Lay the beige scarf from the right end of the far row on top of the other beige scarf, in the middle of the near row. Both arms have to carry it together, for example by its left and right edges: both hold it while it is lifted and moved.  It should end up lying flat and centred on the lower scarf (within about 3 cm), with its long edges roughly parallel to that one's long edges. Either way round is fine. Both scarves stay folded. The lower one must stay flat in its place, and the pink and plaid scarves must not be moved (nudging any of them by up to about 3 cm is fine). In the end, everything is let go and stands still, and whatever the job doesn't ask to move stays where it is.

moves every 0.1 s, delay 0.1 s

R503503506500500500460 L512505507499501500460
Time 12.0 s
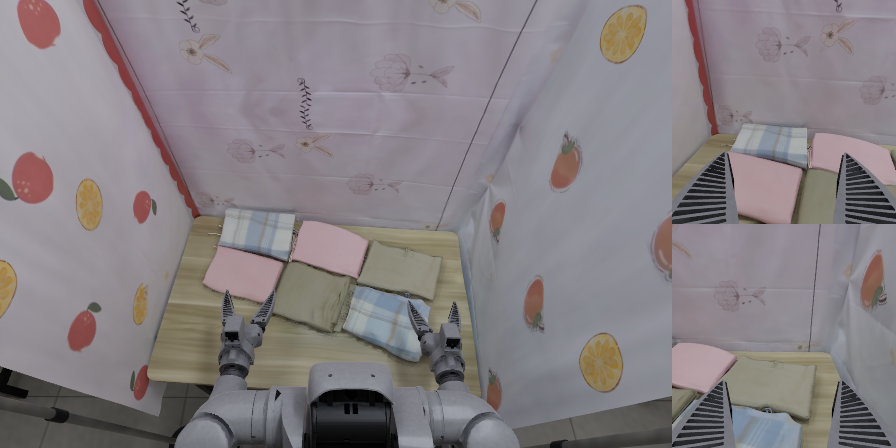C558 R576779355503539592600501496119e551724196 L446770360502533594600497499119e441724197

R505506511499500500460 L525509514498502500460
R504506509499500500460 L519506513499501501460
R503505511499499500460 L519505514500501501460
R505508513499499500468 L526510516499502501463
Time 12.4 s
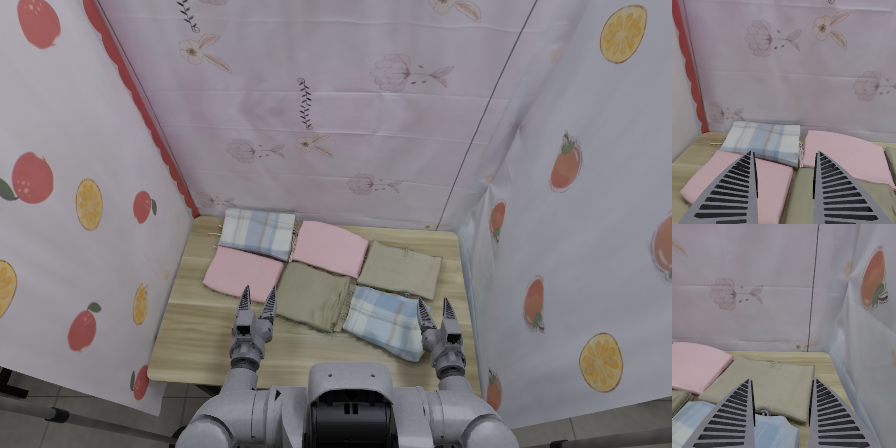C558 R578781358503541591600501497042e552730199 L455773365503535594600497497042e440732201

R506508515499500500492 L529511519498502501487
R503505510 L517506513
R504504510e510515509 L517505514500501501500
R506508512499500500500e512519512 L525510516498502501500
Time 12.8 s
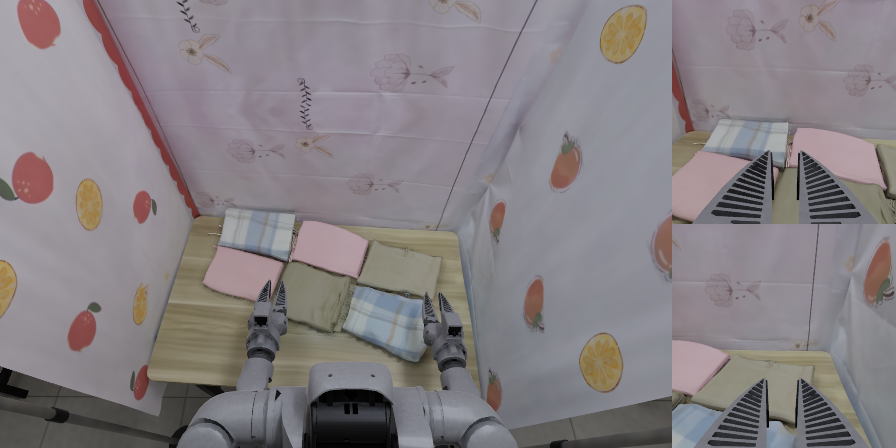C558 R580783363503541591600501496033e554738204 L464777370505537593600498496028e440743209

R507509514 L529511519498502501500
R504505510 L517506514
R504505510499499500500 L517507513499501500500
R505508512498499500500 L524510516498502500500
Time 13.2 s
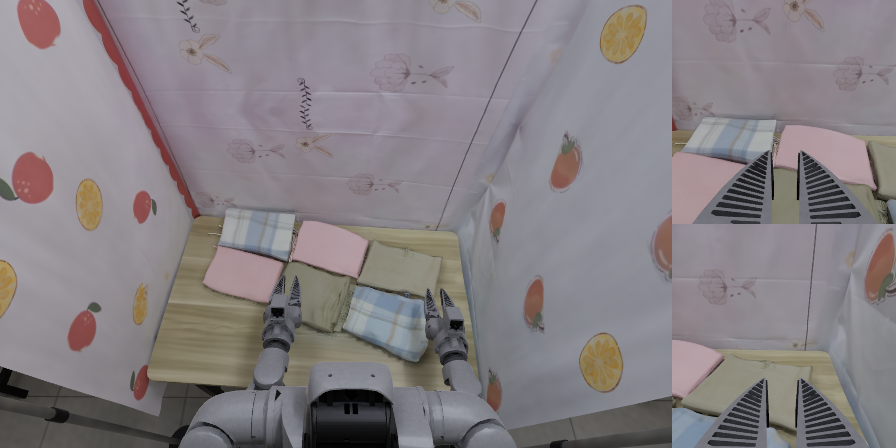C558 R582786367502543590600501497033e557744208 L474781375507540592600498493028e443752218

R506509514 L528511520
R503505510 L516506514500501501500
R504506510498500500500 L517507513499501501500
R505509512 L524510516498501501500
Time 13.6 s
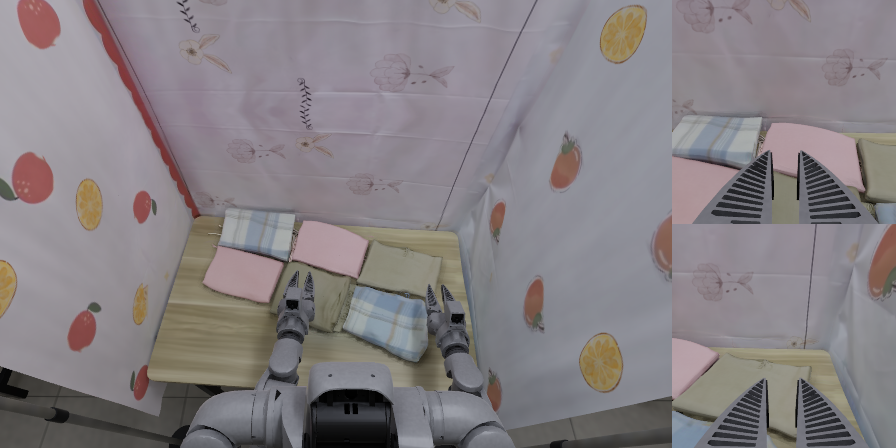C558 R584789371502545589600501497033e559750214 L484785381509541591600499491028e446759227

R506509515498500500500 L528511519498501501500
R504505510 L516506514
R504505510 L517507514499501501500
R506509512499500500500 L524511516498502501500
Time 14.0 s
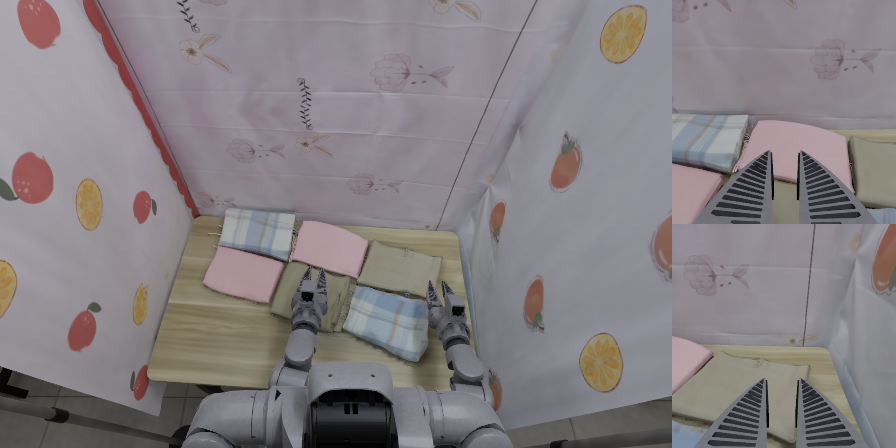C558 R586792376502546589600500497033e561755220 L493789386510544589599499489028e451764236

R507511514498500500500 L529512519497502500500
R504506510 L517506513
R504506510499499500500 L517506513499500501500
R505509512498499500500 L524512516498501501500
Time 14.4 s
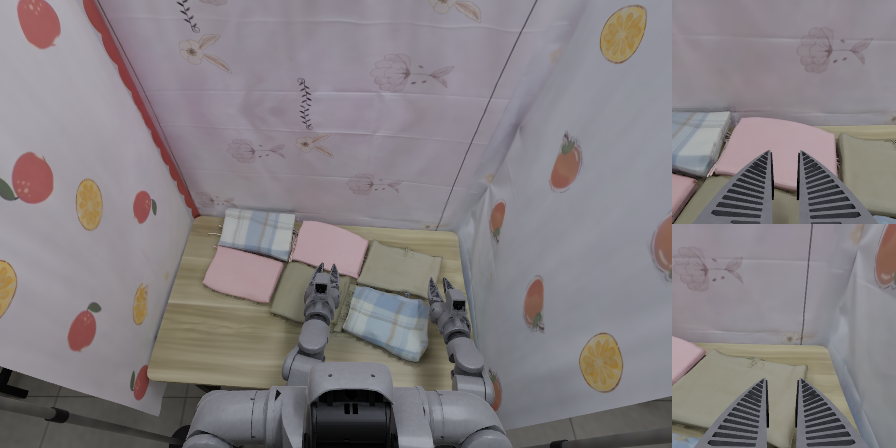C558 R588795380502548588600500497033e563759225 L502794392511547588599499488028e457767245

R506511514497500500500 L529513519498502501500
R504506509 L518506513
R505507510 L518507513498501500500e503505524
R506511512498500500500 L523512516497501500500e505505531
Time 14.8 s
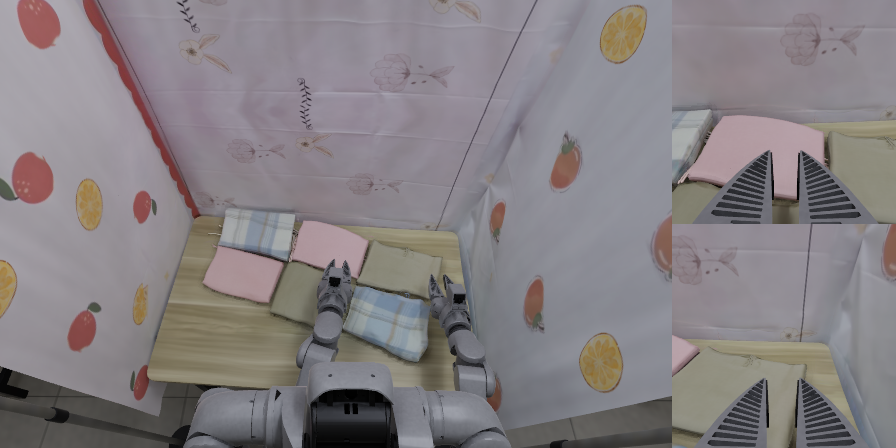C558 R590799384502551586600500497033e565763231 L511799397513550586599499486028e461769253

R506511514498499500500 L529513519498502501500
R504506510 L520507513
R505508509498500500500 L521507513498501500500
R505512511497500500500 L525512515497501500500
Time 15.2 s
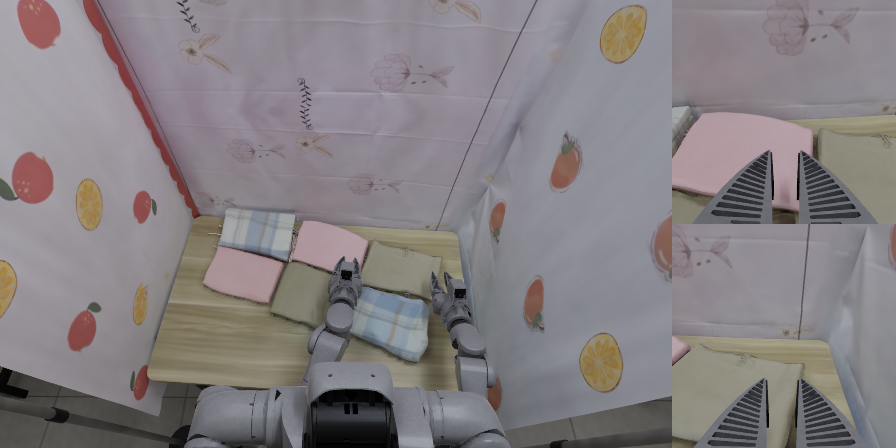C558 R592803388502553585600500498033e568765237 L520804402513553584599500484028e464770263

R505512512497500500500 L527512515497501500500e505500531
R503509510 L521508512e499501528
R501509508498500501500 L513506512499501501500
R500509506 L512506509
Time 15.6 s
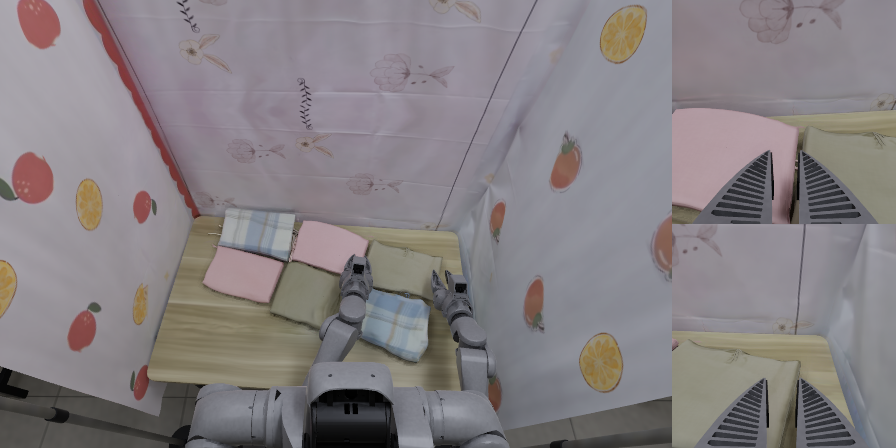C558 R595808392502556583600500497033e569767242 L529809407514556582599500483028e467770272

R500507505498499500500 L511506507498501500500
R500505504 L509505506e497500517
R499504504498500500500 L507504506e494500517
R499505503 L504503506
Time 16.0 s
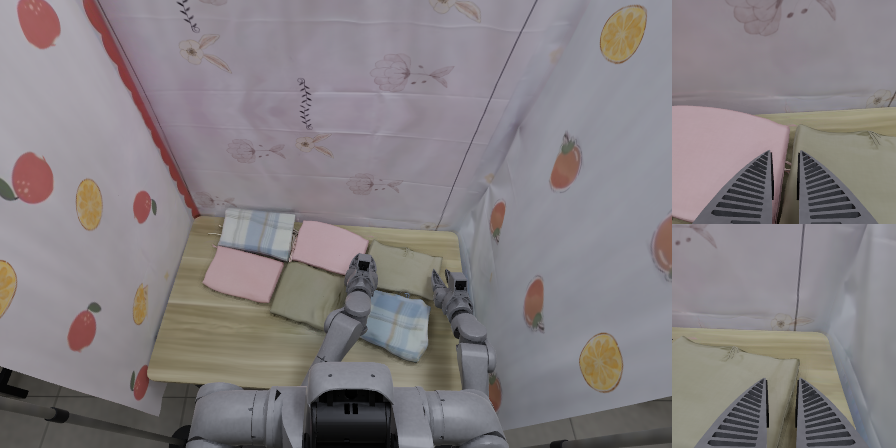C558 R595810393502558582600500498033e570768245 L532811409514557581598500483028e467770277

R500504503 L505502504499500500500
R500504502 L506502503
R500502503 L505502503e494500513
R501501503499500500500 L504503503e491500514
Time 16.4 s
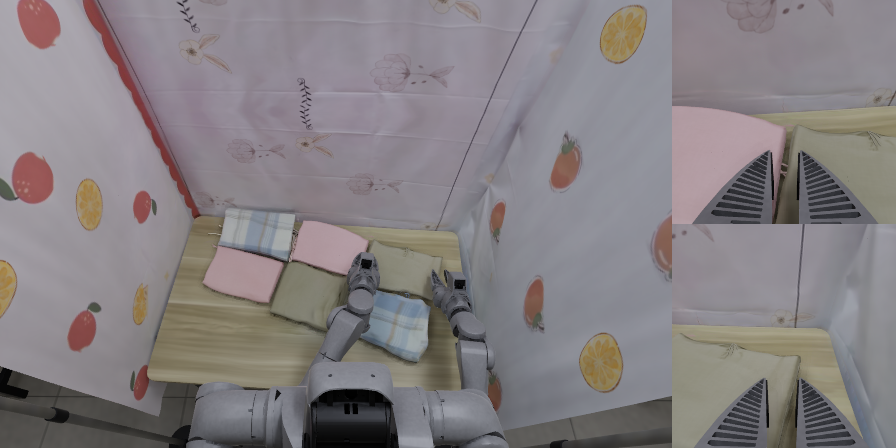C558 R595812394502558581600500497033e571769247 L534813409515559580598499483028e467770280

R501501503 L501500505
L501499502
L502499501
L502499500
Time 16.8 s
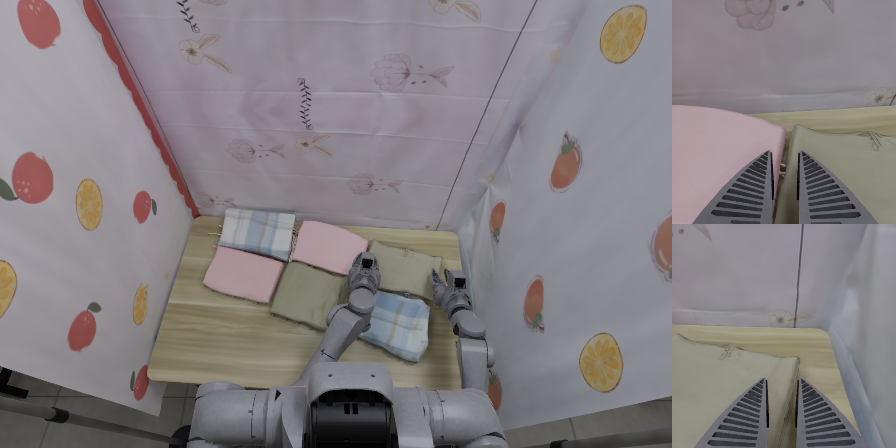C558 R595812395502559581600500497033e571769248 L534813410514558580598500483028e465770283

hold
L502499500
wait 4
R500509497498500500500 L499509499498501501500
R500516495497500500500 L499517498496501501500
R501517495497501500500 L497518498496501501500
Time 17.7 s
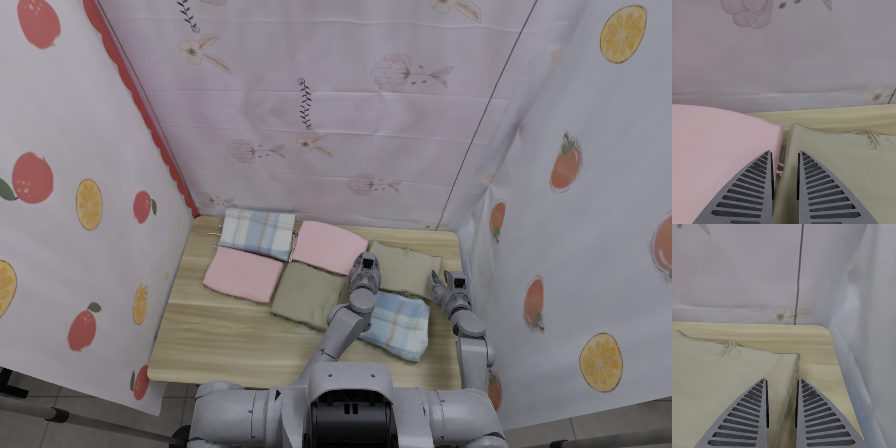C558 R595815394502561579600501497033e571769248 L535816410515560579598500482028e465770283

R502513498 L498515499
R502510500 L498513499e490501507
R502508501 L498511500e489501508
R502507500 L496508502
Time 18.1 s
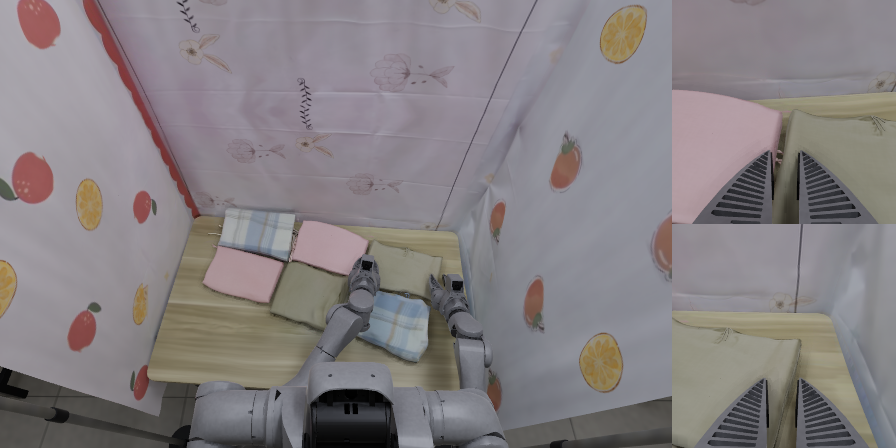C558 R595820393502562579600501497033e571769248 L535821410515561577598499481028e463770285

R502507499 L497508501
R502508498 L497509499
R502509497 L497510498
R501510497 L497511497
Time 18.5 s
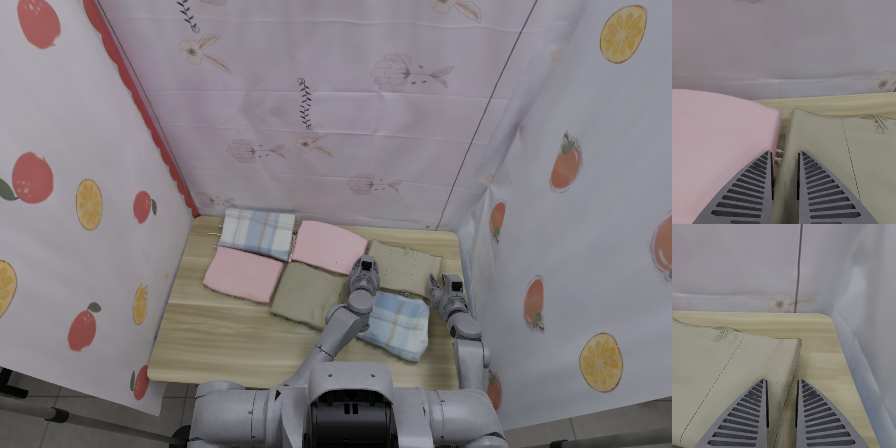C558 R595821394502561579600501497033e570769247 L535821411515561578598499481028e462770286

R501509497 L497511497e492500506
R501507497 L497509497e493500506
R501505496 L497508497
R501505496 L497508497
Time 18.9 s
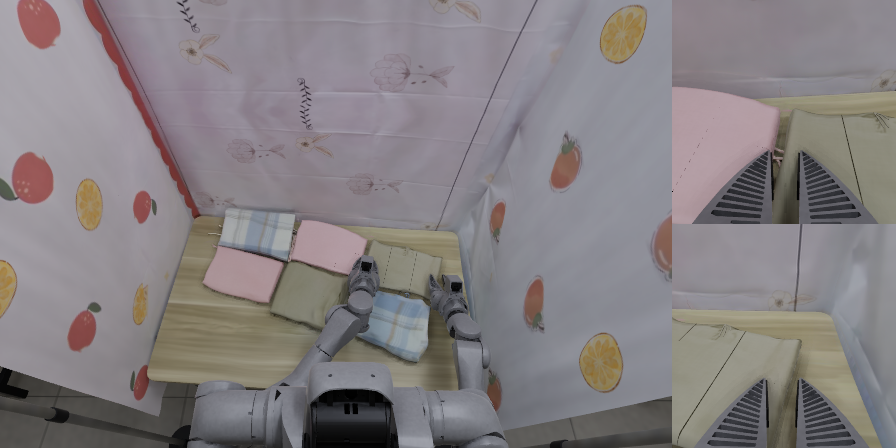C558 R596822394502561579600500497033e570769247 L535822411515560578598499482028e460770287

R501505496 L497508497
R501505496 L498507496
R501505496 L498507496
R501505496 L497507496
R501505496 L497507496
R501505496499500500467 L497507496498500501473
R501505496499500500467 L497507496498500501473
R502505496499500499486 L498507497499500501491
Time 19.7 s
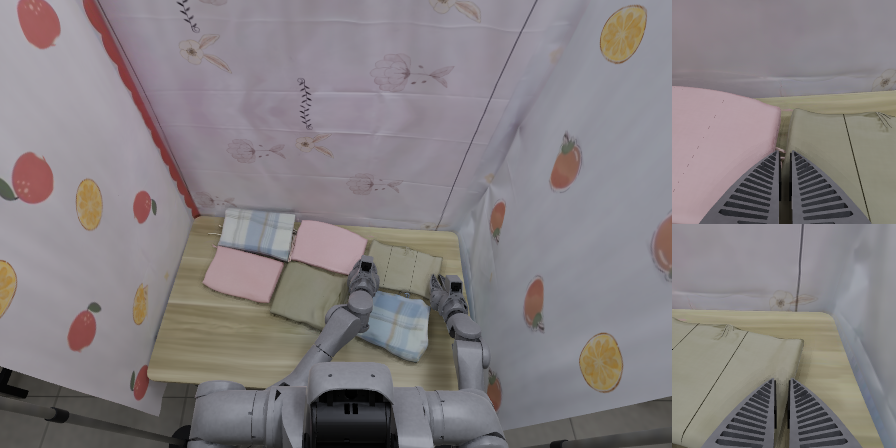C558 R595822394502561579600500497009e570769247 L535823411515561578598499482009e460770288

R501505497499500500491 L499506497499500501492
R501505497499500500491 L499505497499500501492
R501504497499500500491 L499505497499501501492
R501504497 L499505497
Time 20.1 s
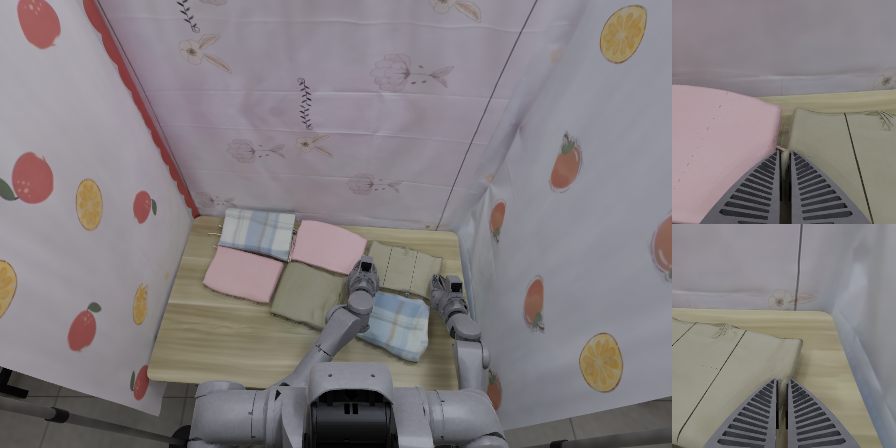C558 R596822394502561579600500497009e570769247 L535823411515561578598499482009e460770287

R501504497 L499505497
R501504497 L499505497
R501504497 L499505497
R501504497 L499505497
R501504497 L499505497
R501504497 L499505497
R501504497 L499505497
R500492497500500500491 L499493496500500500492
R500480496502500500491 L500480496502500500492
R500464497505500500491 L501464497504500500492
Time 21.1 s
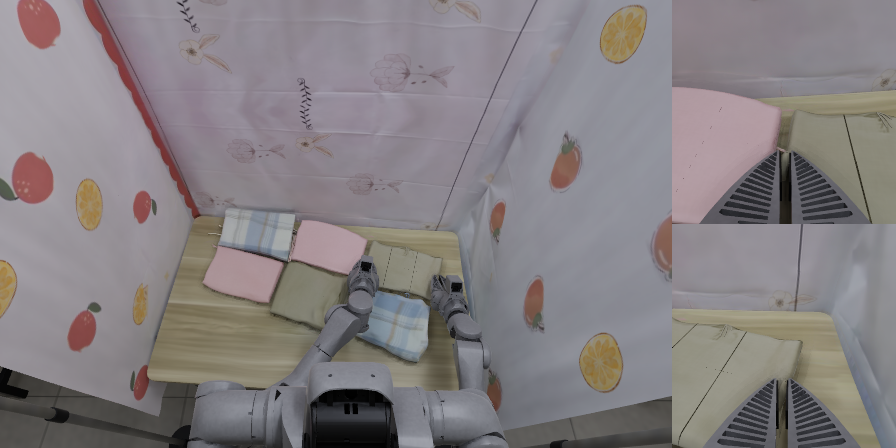C558 R596818394502560580600500497009e570769246 L535819410515560579598499482009e460770287

R498455497506500500491 L501455497506500499492
R498452497506500500491 L499451497507500499492
R499452497506501500491 L497452498506500500492
R500456498506500500491 L497456499506499500492
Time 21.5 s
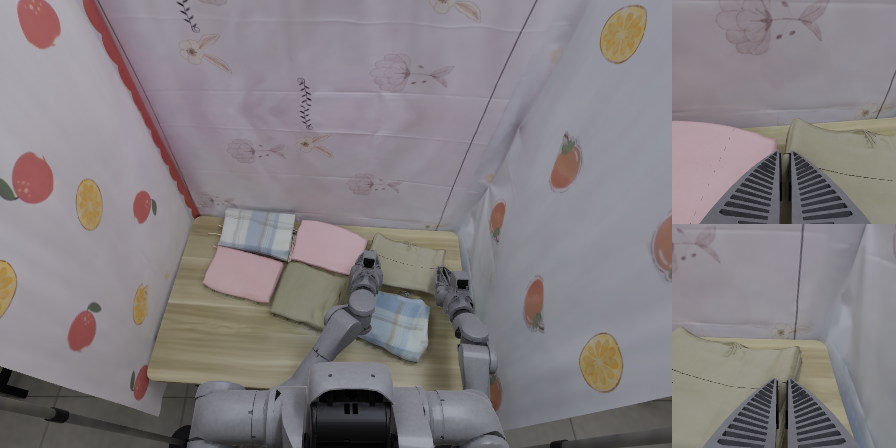C558 R594799393502553585600500497009e570768244 L536800409517553583598499481009e461770285

R501459498506500500491 L498458499506499500492
R501477498503500500491 L498477499
R500493499 L497493500
R501500499 L496499500
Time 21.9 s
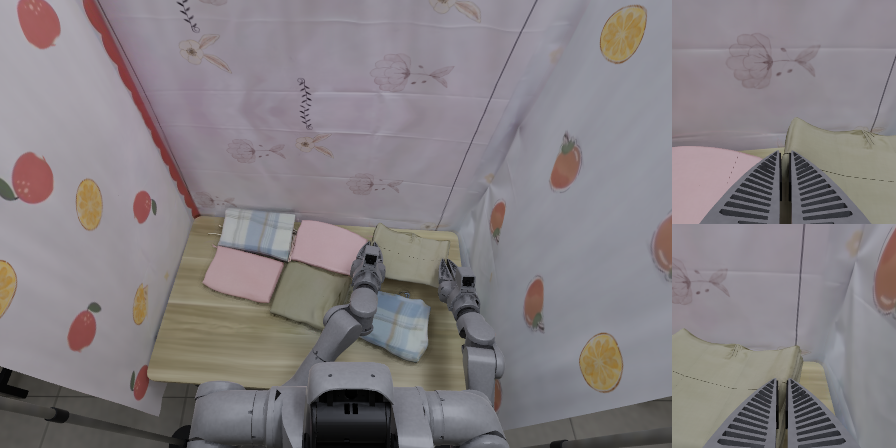C558 R595790393502549587600501497009e569768243 L536790409517548586598500481009e461770285

L496499500
L497500500
L497500501
L498500500
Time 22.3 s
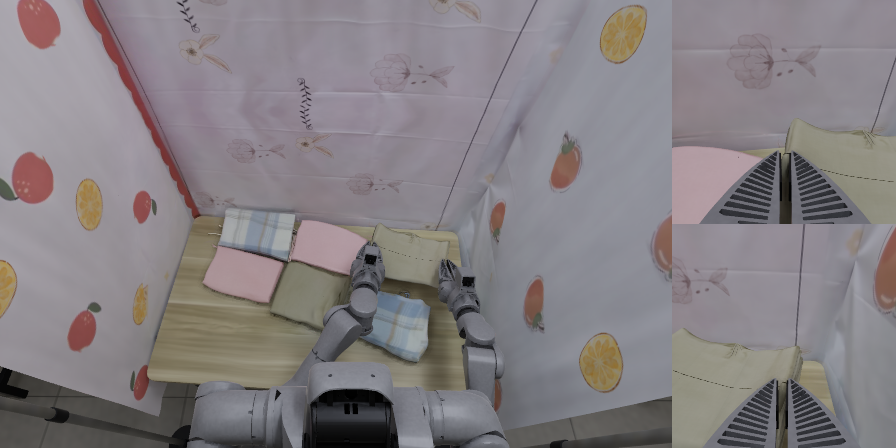C558 R594790393502549587600501497009e569768243 L536789409517548586598500481009e461770284

hold
hold
hold
hold
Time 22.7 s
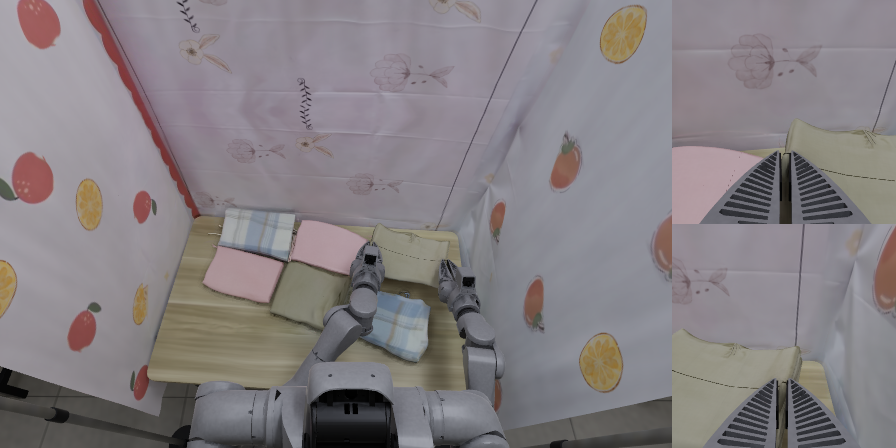C558 R595789392502549587600501497009e568767242 L536789409516548586598500481009e460770283

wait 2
R487499496 L487500497
R474499492 L474500493
R467501489 L466502491499501500492
R466502488 L467502490
R468502489500499500491 L469502490
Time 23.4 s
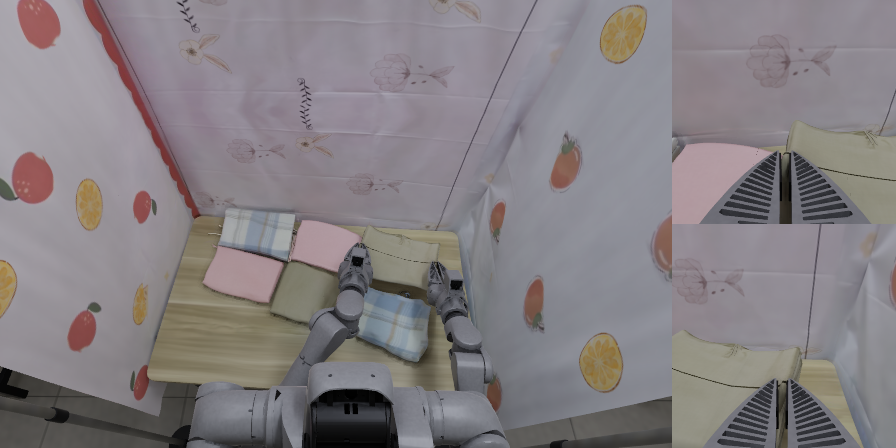C558 R582789389502548588600500497009e564765237 L523789406516548586598500481009e453771279

R468502489 L470503489500501499492
R467502488 L468502489
R468502489500499500491 L469502490500501500492
R469502489 L470502490
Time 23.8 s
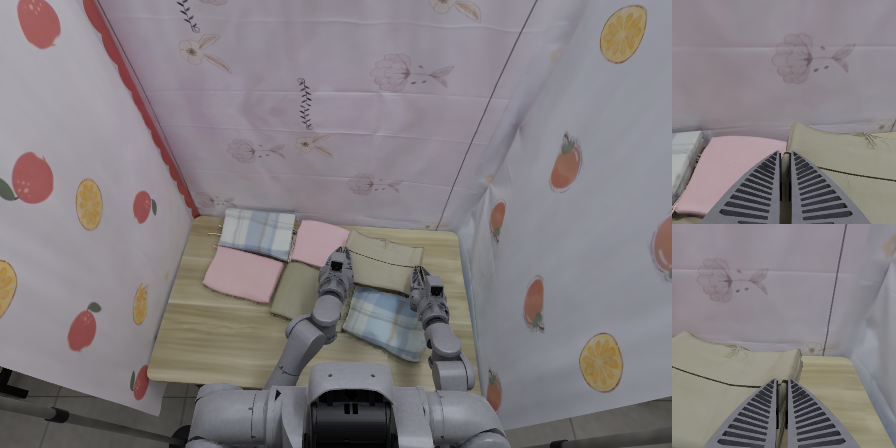C558 R569789385501548588600501499009e560762230 L510789403517548586598500481009e442771272

R467502488 L468502489500502500492
R468502488499499500491 L470502489
R469502488 L471502489
R468502488500498499491 L470501489
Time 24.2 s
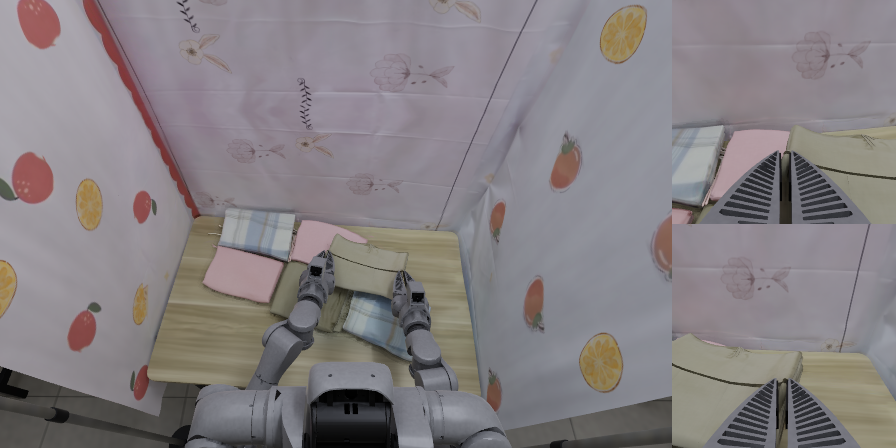C558 R556789381500548588600501499009e557758225 L496789399518548586598500479009e431769265

R468502489 L471501490
R468504489 L471501490500502500492
R467504488 L470501489
R469504488 L472501489
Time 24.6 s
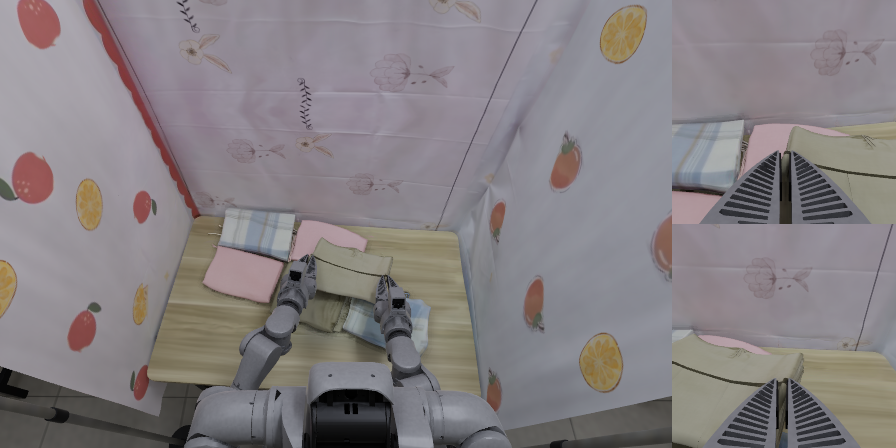C558 R542789377499547588600501501009e556755220 L483789396519548586598501478009e422764256

R469505488499498500491 L472503488
R466506488 L470504488499501499492
R468506488 L472505488
R472513489497499499491 L476513490498502500492
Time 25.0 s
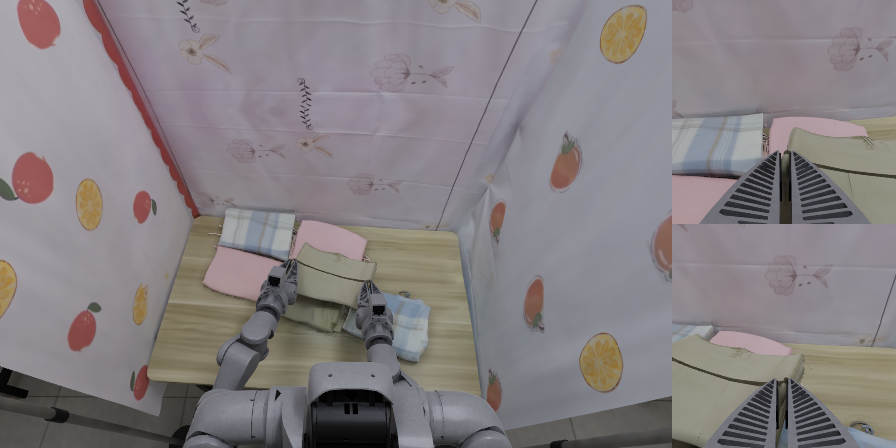C558 R529790373497548588600501502009e554753218 L469791392519548585598500478009e414758247

R475520490496499499491 L478522491497502500492
R477521492496499499491 L479524492496501500492
R484523494496499499491 L485528494495500500492
R490523497496500499491 L491529496496500501492
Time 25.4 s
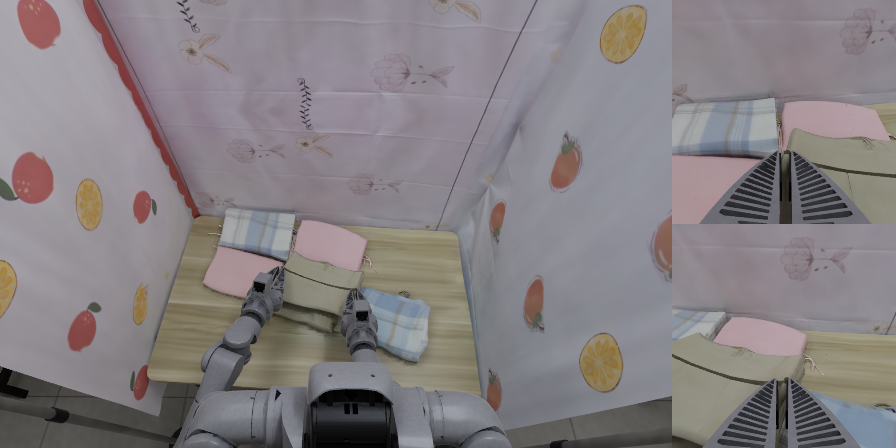C558 R520798369497553585600501503009e551753218 L461800389520553582597500476009e410754243

R493521498496500500491 L494526498497500501492
R493517498497500500491 L494521499497500500492
R496515498497499499491 L496517500497500500493
R497512499 L499512501
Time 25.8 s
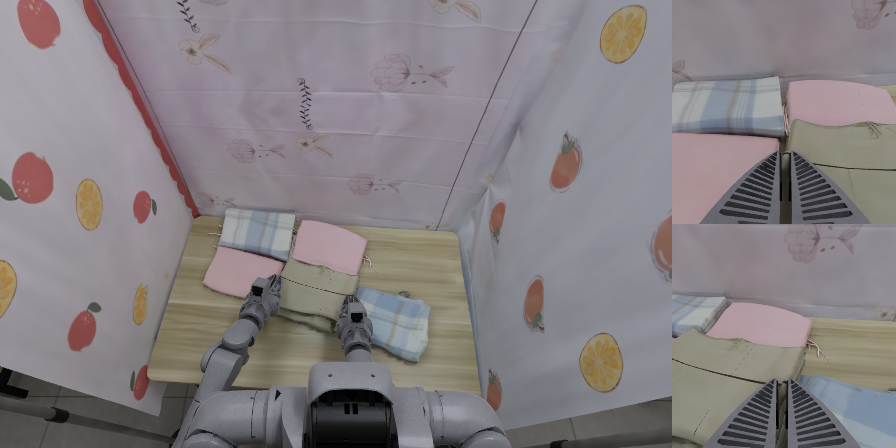C558 R518804369497556583600500503009e549753220 L459809388519557580597500477008e409753243

R498512499497499500491 L500510501499501500493
R497510499 L500508501
R497508498 L500506502499500500493
R497508498 L501505502
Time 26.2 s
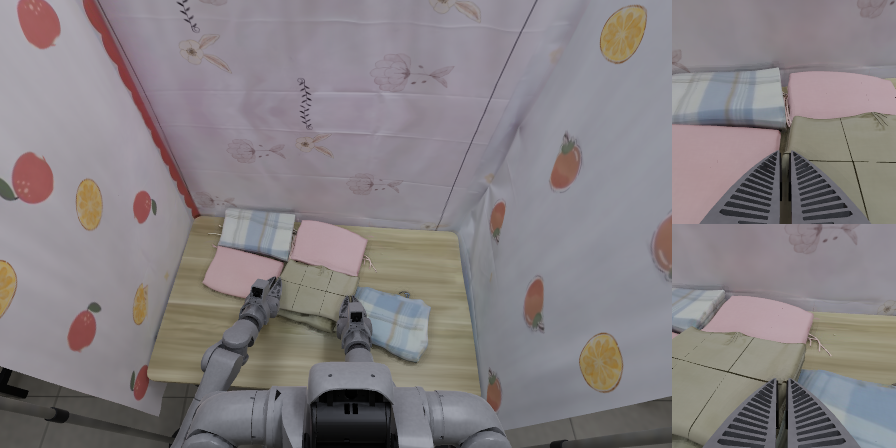C558 R519807369497558582600500503009e548754221 L458813388519558579597500476008e409753244

R496507499498500500491 L500505502
R496507498 L500505502499500500493
R497507498 L500505502
R497506498 L500504501
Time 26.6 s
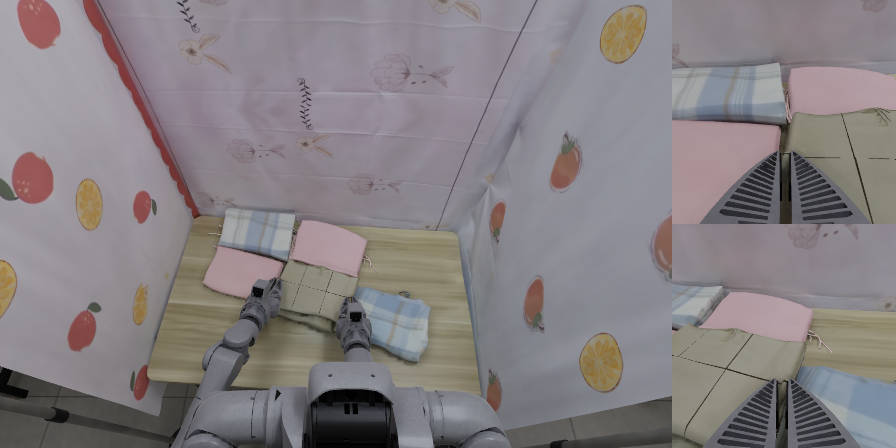C558 R518809369498559581600500503009e547754221 L458815388519560578597500476008e409754244

R497505498
R498503498
R498503498
R498503498
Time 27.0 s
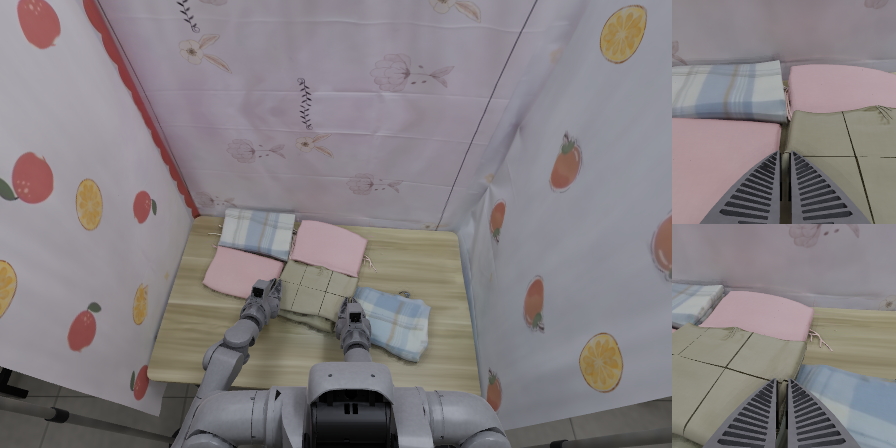C558 R518810369498559581600500503009e547754221 L458816388519560578597500477008e409754245

R498503498
R498503499
R498502499
R498501499
R498501499
R499501499
R499501499
R503486497503499500526 L497477498503500499528
R506471494506499500526 L493455496507500499528
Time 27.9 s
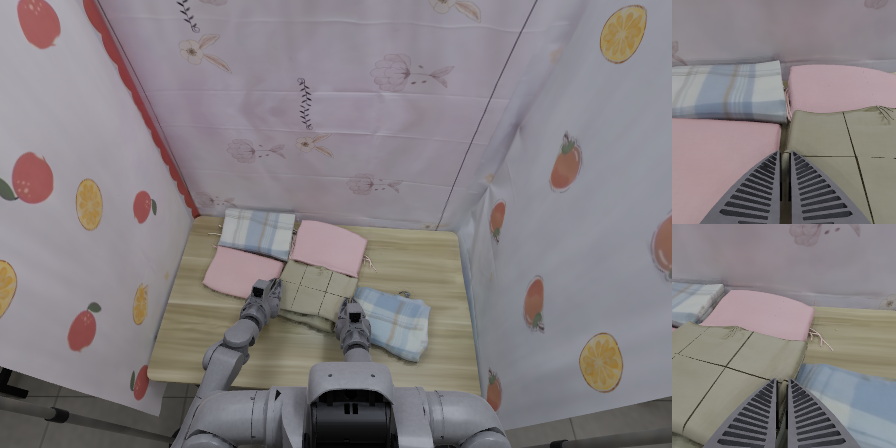C558 R518809368497558581600500504014e549752219 L457812389519558580597500477015e409752242

R517463487509500501520 L485455483508501498521
R527463481510501501500 L480464473507501497500
R519479486506501500500 L488485478503500498500
R506492494 L500501487
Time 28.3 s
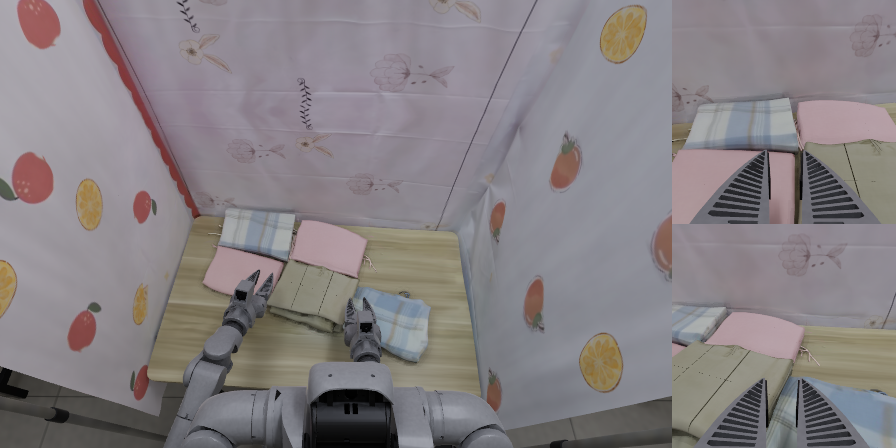C558 R524797362496550587600501504034e557747211 L450795383521548585597501476035e407745232

R504495501 L502504495
R504494502 L501503497
R504495502 L501503497
R504495503 L501503497
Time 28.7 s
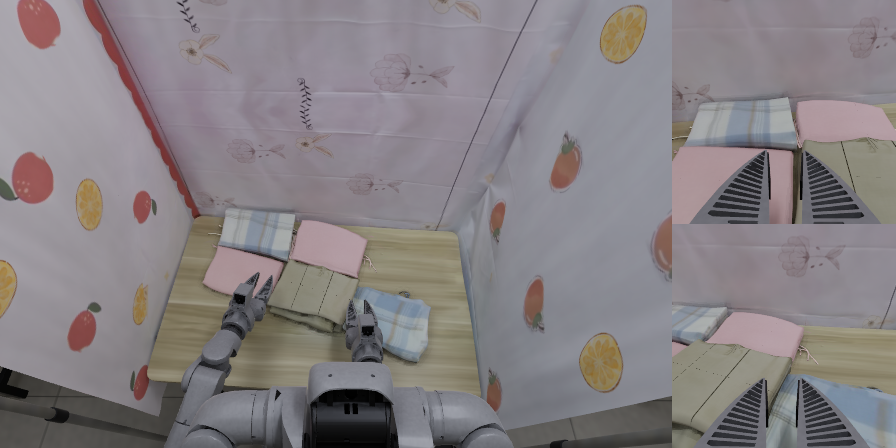C558 R524797362496550587600501504034e558746209 L451796383521548585597500476035e407744230

R503497502 L501502498
R502498501 L500501498
R501498501 L500501499
hold
